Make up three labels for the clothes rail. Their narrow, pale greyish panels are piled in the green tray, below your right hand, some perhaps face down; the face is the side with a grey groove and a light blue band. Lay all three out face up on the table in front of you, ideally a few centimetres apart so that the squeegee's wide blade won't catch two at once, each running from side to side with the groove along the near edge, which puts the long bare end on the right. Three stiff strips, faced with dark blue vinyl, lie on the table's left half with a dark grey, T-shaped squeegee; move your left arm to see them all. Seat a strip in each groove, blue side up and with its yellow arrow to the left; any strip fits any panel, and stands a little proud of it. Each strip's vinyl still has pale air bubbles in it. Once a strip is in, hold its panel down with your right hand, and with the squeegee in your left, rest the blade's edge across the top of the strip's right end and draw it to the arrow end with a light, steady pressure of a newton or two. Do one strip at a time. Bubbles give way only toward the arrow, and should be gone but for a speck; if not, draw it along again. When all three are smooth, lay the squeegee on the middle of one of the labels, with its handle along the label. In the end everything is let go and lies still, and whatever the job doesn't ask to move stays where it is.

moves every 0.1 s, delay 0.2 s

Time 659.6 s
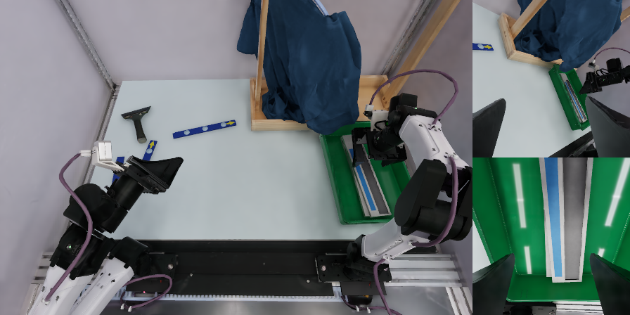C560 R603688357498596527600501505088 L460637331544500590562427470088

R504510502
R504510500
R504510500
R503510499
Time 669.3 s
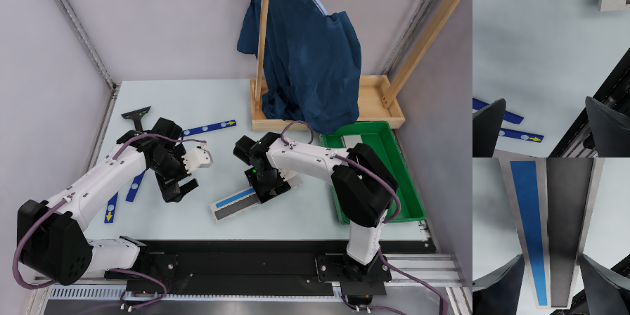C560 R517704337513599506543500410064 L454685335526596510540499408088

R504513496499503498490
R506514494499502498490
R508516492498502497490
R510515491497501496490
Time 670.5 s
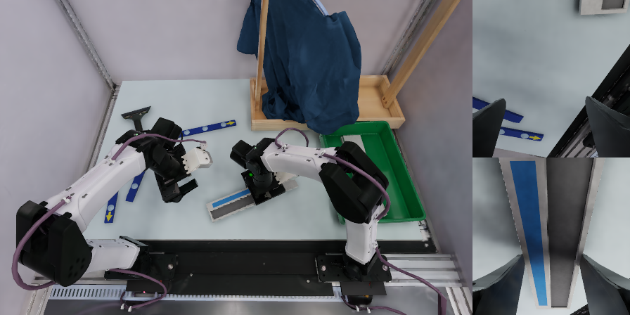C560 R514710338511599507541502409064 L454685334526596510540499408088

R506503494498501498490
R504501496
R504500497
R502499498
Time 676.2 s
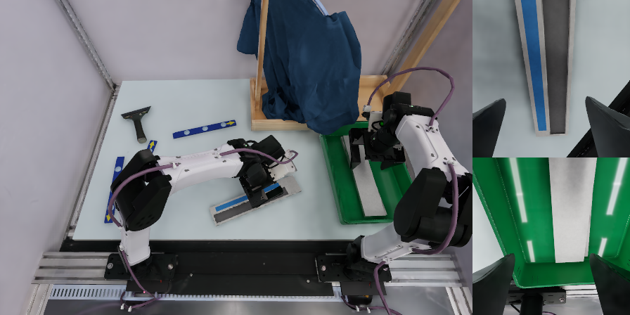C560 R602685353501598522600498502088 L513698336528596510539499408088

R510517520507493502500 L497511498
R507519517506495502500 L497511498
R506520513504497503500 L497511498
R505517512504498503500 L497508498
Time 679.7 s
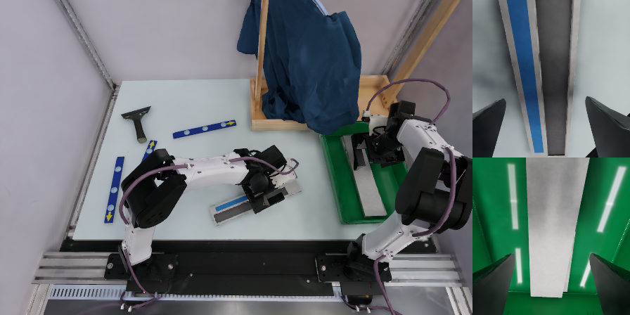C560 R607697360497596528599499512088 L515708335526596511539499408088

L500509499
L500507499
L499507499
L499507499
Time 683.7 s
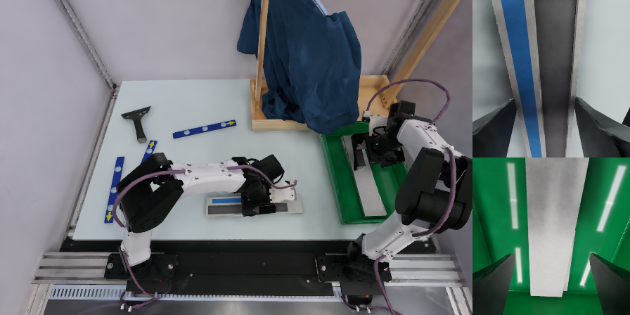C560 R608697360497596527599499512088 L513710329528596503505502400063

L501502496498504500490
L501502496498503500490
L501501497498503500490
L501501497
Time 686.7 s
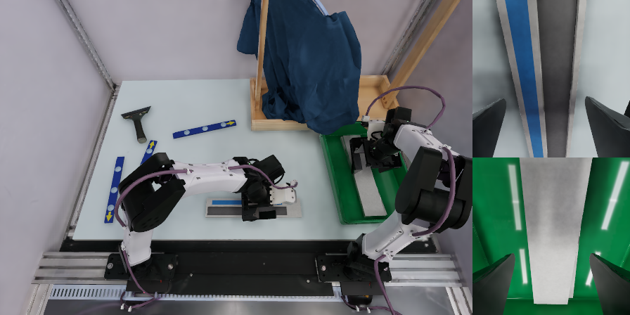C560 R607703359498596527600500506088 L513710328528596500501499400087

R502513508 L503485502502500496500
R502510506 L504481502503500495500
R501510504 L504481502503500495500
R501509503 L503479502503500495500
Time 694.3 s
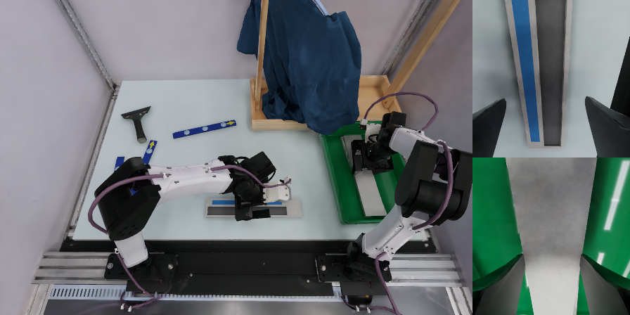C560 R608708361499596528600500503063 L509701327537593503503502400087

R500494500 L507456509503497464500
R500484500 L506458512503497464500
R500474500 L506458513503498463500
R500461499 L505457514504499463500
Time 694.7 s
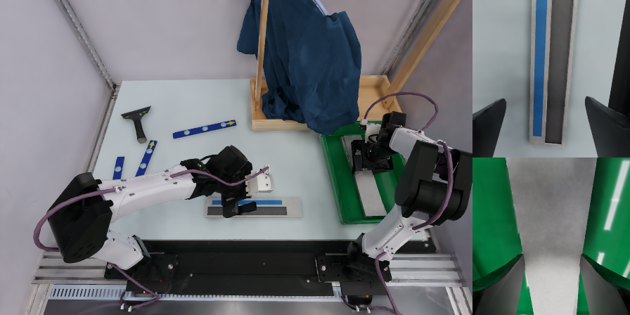C560 R608708360499596528600500503063 L504691329563577510511504401087

R500449500 L506454515505499462500
R495444491502499505490 L506452515505500462500
R490444481501499510490 L505450514506500463500
R490460480500499511490 L507456510506502471500
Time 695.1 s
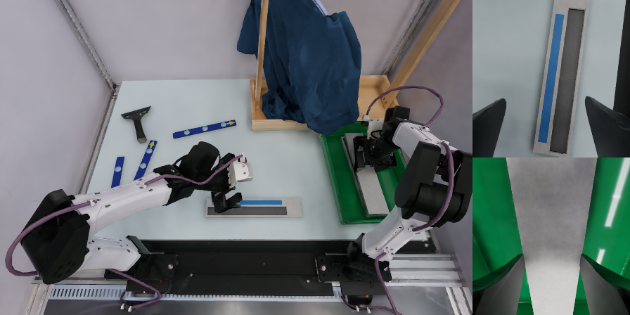C560 R608699361499596527600500503063 L501686333581557516519502402087

R485467472498498515490 L507456508506503472500
R482471467498497518490 L505457508507503472500
R480471468499497519490 L501462508506502474500
R472467472501497522490 L499459508506501474500
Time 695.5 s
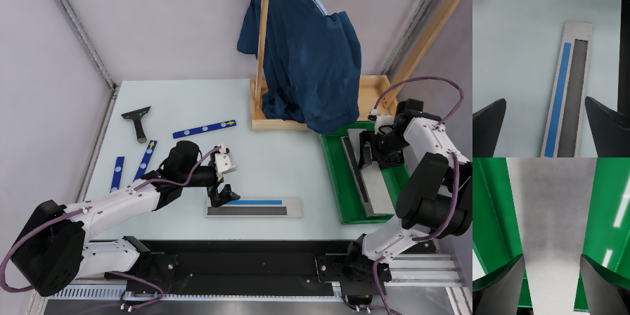C560 R605692355490596525599510503063 L500680336590539520521500402087

R463467475501496524490 L499454509508501472500
R466473482501496521490 L500458507508502476500
R460475489501497522490 L500464505507502480500
R455476495501497522490 L502469503506503484500
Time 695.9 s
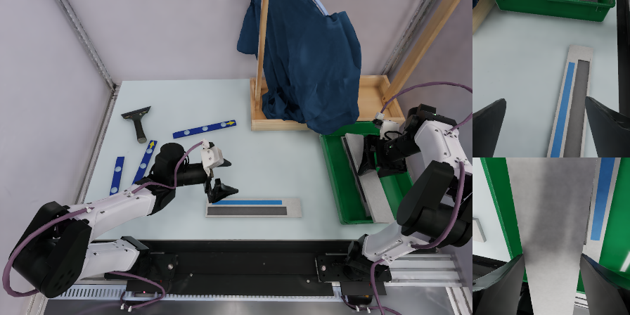C560 R599687347473594522596527504063 L498675339595520524525497403087

R456477498502498521490 L501475501505503487500
R450477500501498523490 L501481500504502491500
R447477500500499525490 L501484499504502494500
R450479499500500523490 L501486499503502496500
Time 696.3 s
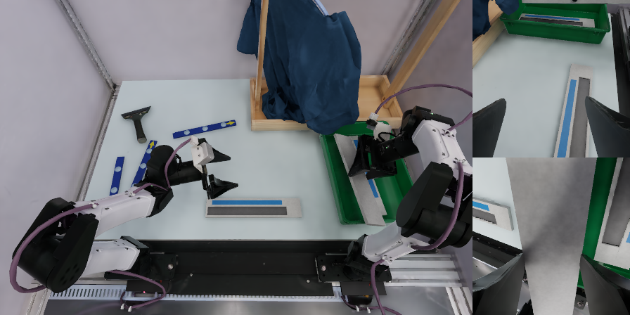C560 R588683345455587519589544507063 L498669341597506524525497403087

R447480498499500525490 L501489499503502497500
R445481497497500526490 L501490499503502497500
R449482497498500525490 L501490500503502497500
R448480499498500526490 L500493500502501498500
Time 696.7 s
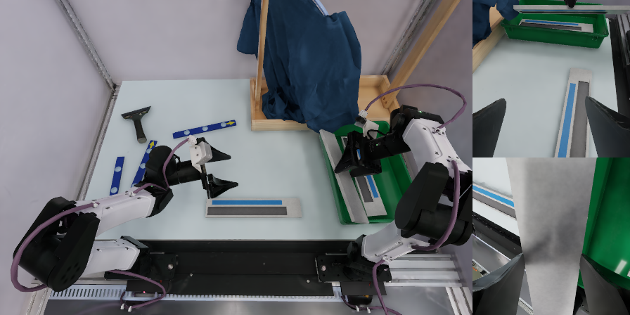C560 R577681346442580517581558508063 L498668341597504524524497403087

R448480501498501526490 L500496501
R452481501498501525490 L500498501
R450480502499501526490
R449479502499501527490
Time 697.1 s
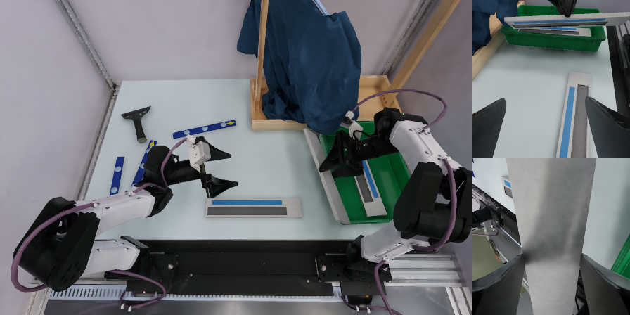C560 R562678345426566513567574506063 L498666340597502522522499403087

R453478502499501525490
R451475503500500526490
R451472504501500527490
R455472504501500526490
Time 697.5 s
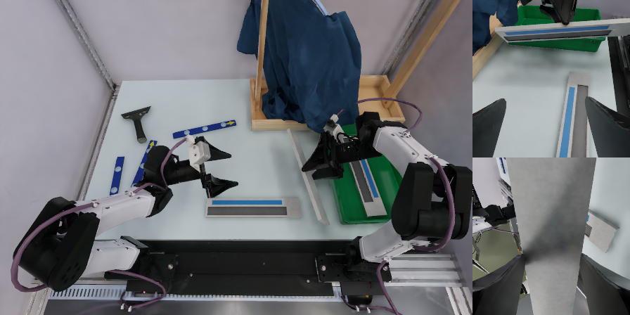C560 R550678344417555510555583503063 L498666340597502522522499403087

R454471504501499527490
R455469506501499528490
R458469505502499527490
R462467505503498525490
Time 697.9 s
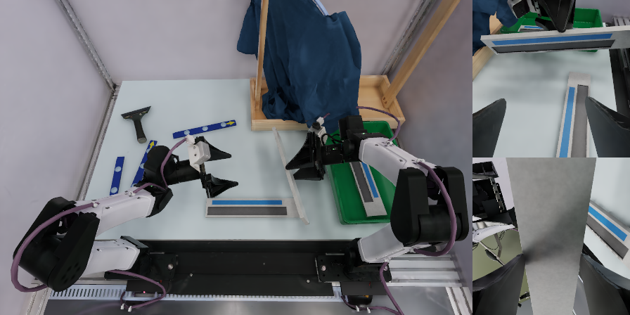C560 R537677344408539510539592499063 L498666340597502522522499403087

R468465507505498522490
R473466506506497520490
R478472504505497517490
R483478501504497514490
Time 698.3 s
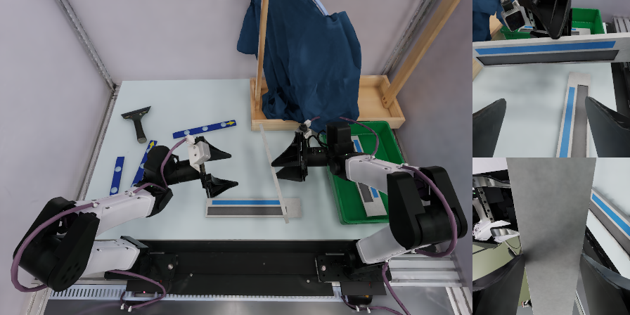C560 R525674345403521511521598496063 L498666340597502522522499403087

R487481499504497511490
R489482498505497509490
R490486498504497508490
R490489498503498507490
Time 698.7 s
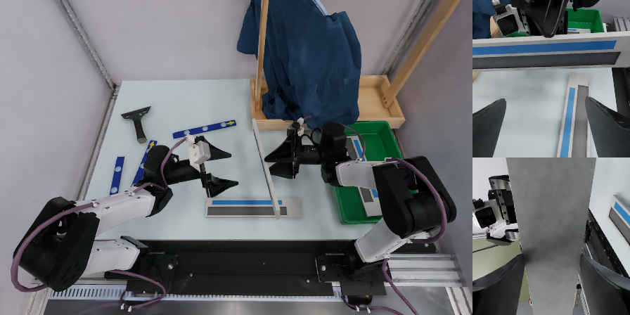C560 R519670347401509510509600496063 L498666341597501522522499403087

R490491498502498507490
R492492498503499505490
R495492499503500504490
R498492499504501503490
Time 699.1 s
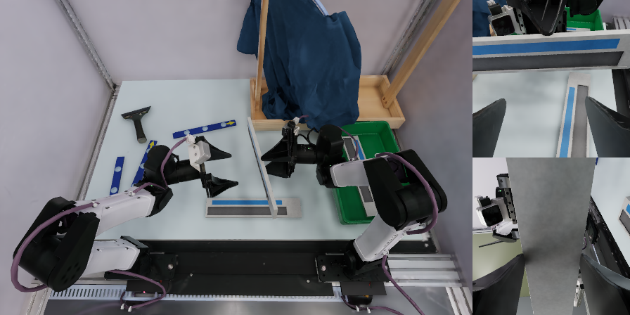C560 R516668346400504507504600496063 L498666341597502522522498403087

R499494500503501502490
R499496500503501501490
R499497500
R499498499
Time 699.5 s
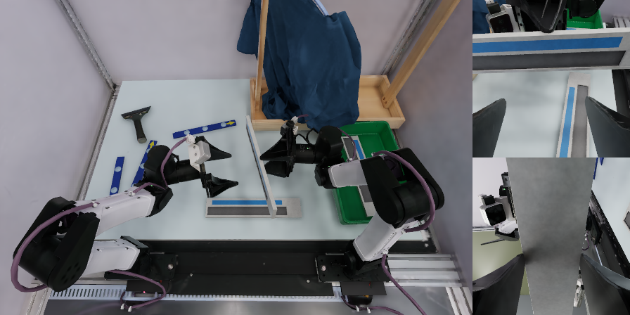C560 R516667346400502507502600497063 L498666341597502522522498403087

R500498499
hold
R500498500
R500498500
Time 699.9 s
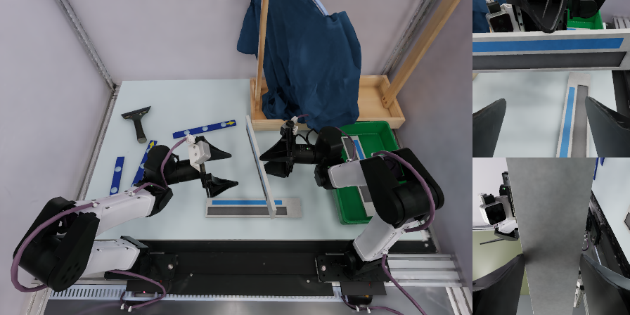C560 R516667346400502508502600498063 L498666341597502522522498403087

R500498500
R500498500
hold
hold
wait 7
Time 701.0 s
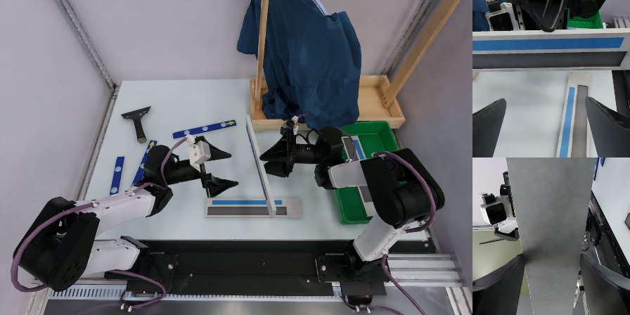C560 R516667346400501508501600499063 L498666341597502522522498403087

hold
L500500500514500503500
L500500500528500506500
L500500499548500510500
L499502499561500514500
L499507497570499517500
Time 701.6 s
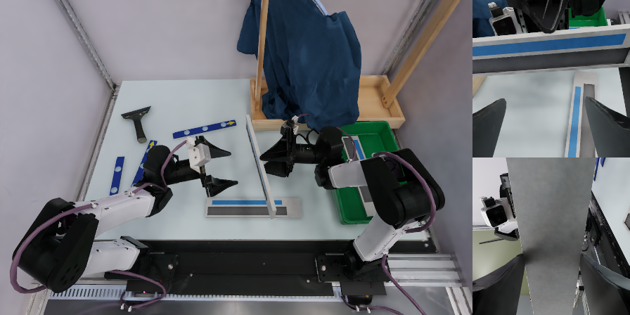C560 R516667346400501508501600499063 L498664342597500523522517404087

L499508498575499518500
L498507500578498518500
L498504501580499518500
L498503501570499515500
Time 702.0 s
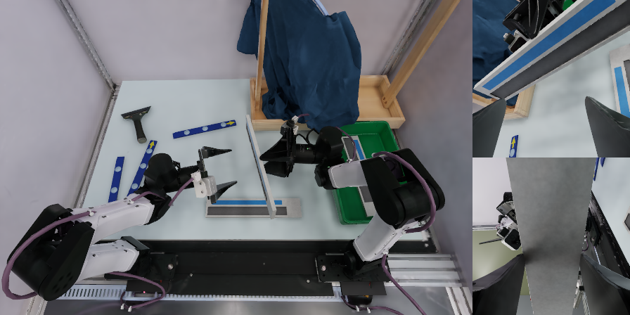C560 R516667346400502508501600499063 L498665341598502522513574434087

L499504499558499513500
L502502499539502507500
L506501499524505504500
L512503503513511501500
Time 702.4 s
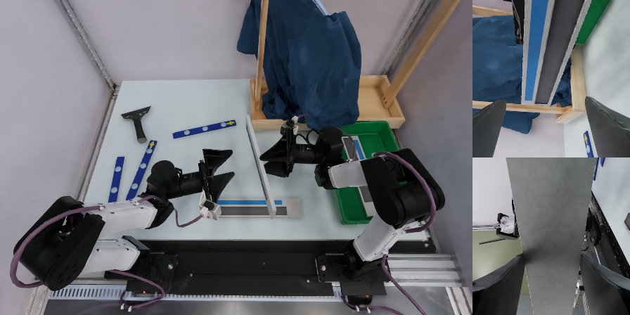C560 R516667346400502508502600499063 L498666342597502523501599486087

L517503505507515500500
L516498505506515499500
L515497502505515498500
L513498497504515498500
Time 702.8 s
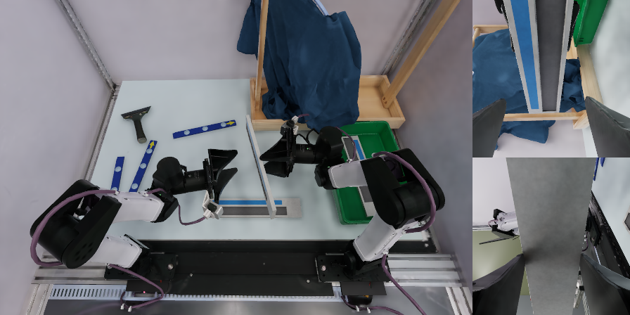C560 R516667346400502508502600499063 L501668345599503516498600493087

L512500498502514499500
L510503499501513500500
L508502498501511500500
L508505498500511500500
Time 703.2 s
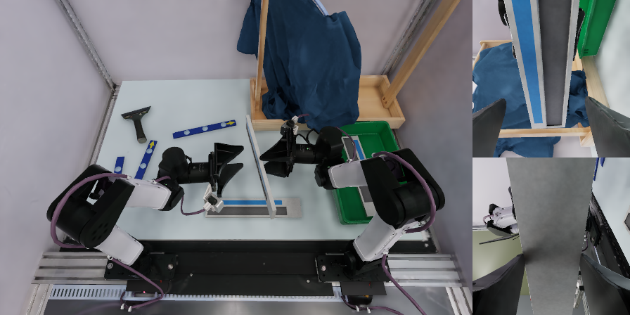C560 R516667346400502508502600499063 L505666348600501504500600497087

L509508498499511501500
L507508498499509501500
L505507497499507501500
L502508495499505501500
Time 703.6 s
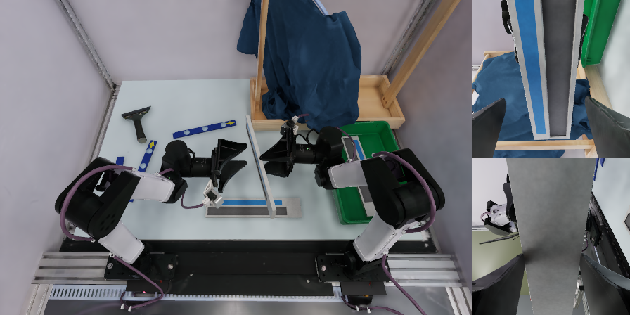C560 R516667346400502508502600499063 L507666349600500497500600498087

L501509496498503501500
L501509497498502501500
L500509497
L500507498
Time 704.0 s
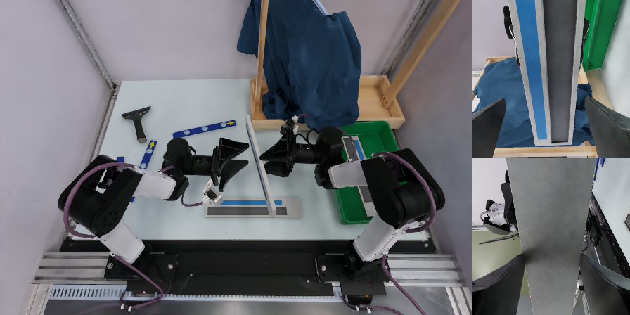C560 R516667346400502508501600499063 L508666348600500494500600499087

L500504498
L500502498
L499501499
L499502499
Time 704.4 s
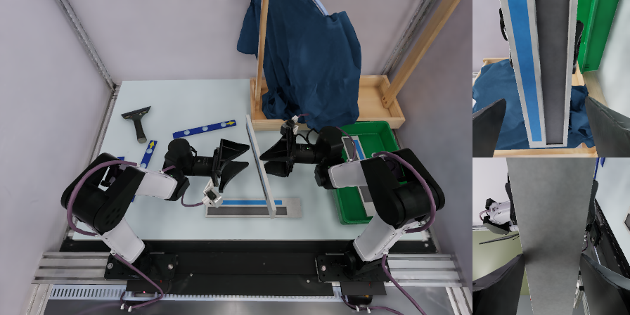C560 R516667346400502508501600499063 L508667348600500492499600498087

L499502499
L499502499
L500503499
L500503499
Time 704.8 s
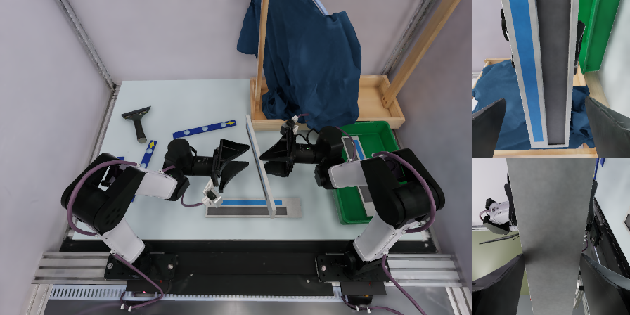C560 R516667346400502508501600499063 L508667348600500492500600498087

L500503499
L500503499
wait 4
L504499502
L507498503499501500500
L510498504
L512496506
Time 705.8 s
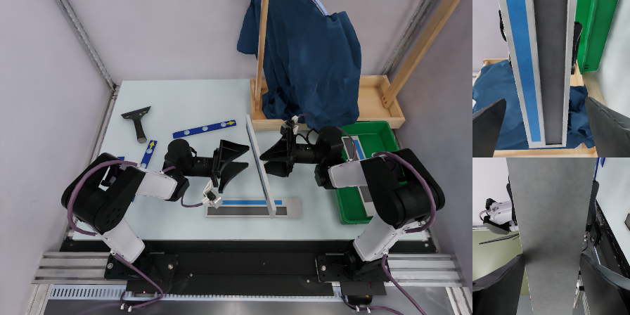C560 R516667346400502508501600499063 L508668348600501492499600497087

L514493506
L514491506
L513492507
L512493508
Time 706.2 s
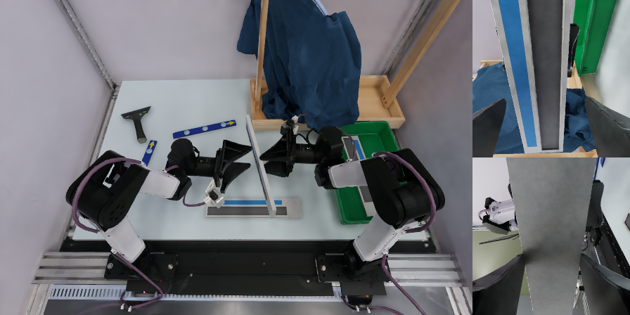C560 R516667346400502508501600499063 L510669348600501491499600497087

L509494507
L507495506
L505495505
L505495505
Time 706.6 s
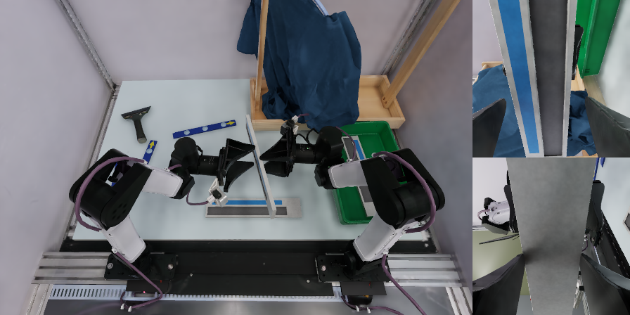C560 R516667346400502508501600499063 L512668349600500490499600498087

L505495505
L505495505
L504496504
L503498503
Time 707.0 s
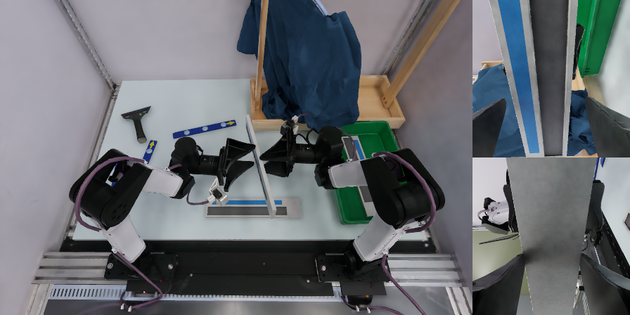C560 R516667346400502508501600499063 L512668349600500491499600498087

hold
hold
hold
hold
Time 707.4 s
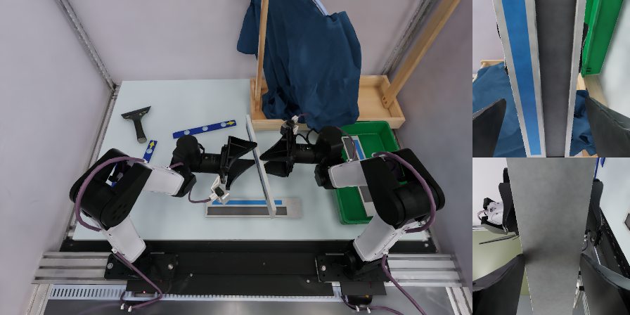C560 R516667346400502508501600499063 L513667350600500491499600497087

hold
L500499499500500500460
L500500499500500500460
L500500499500500500460
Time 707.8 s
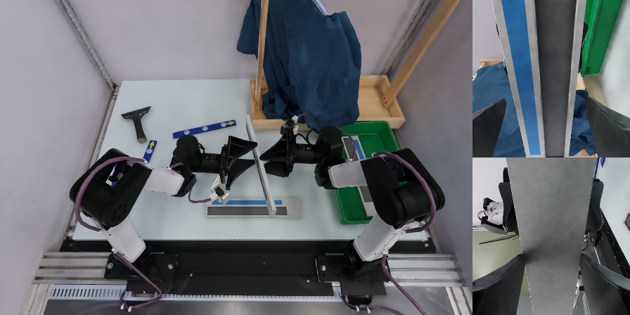C560 R516667346400502508501600499063 L513667350600501491499600496082

L500499499500500500460
L500500499500500500460
L500500499500500500460
R500500500500500500526 L499500500
